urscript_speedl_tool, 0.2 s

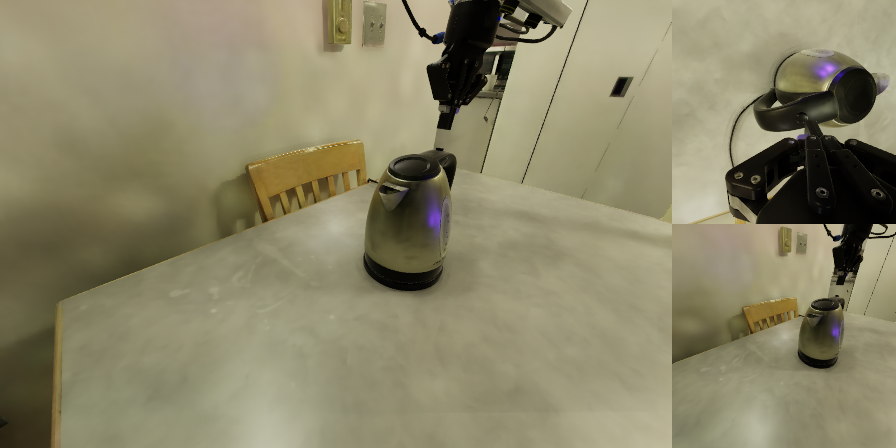R 192 92 494, -15 98 -15, -86 -21 -46, 0. Camera 363, -1 52 86, 100 1 0

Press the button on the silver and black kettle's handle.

speedl(in_tool([0.000, 0.000, 0.000, 0.00, 0.00, 0.00]), a=5)
rq_move(255)
